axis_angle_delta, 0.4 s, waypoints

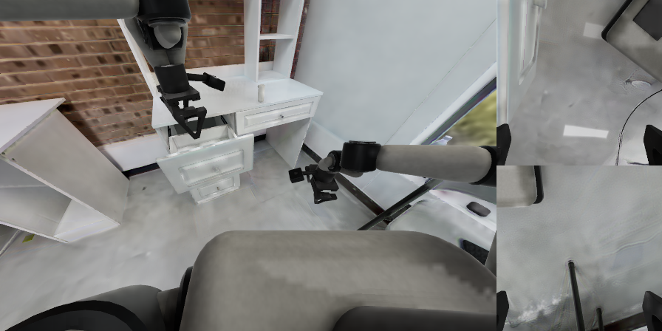R 355 -186 -115, 2 -1 -100, 100 -3 2, 90. L 388 214 133, 0 0 -100, -81 -58 0, 89. Base. Camera 62 59 325, 69 0 -72, 0 -100 0

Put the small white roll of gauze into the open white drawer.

right gripper: 8.9
left position: 0.0 0.0 0.0; gripper: 9.0
base: 2.0 -0.3 -0.8
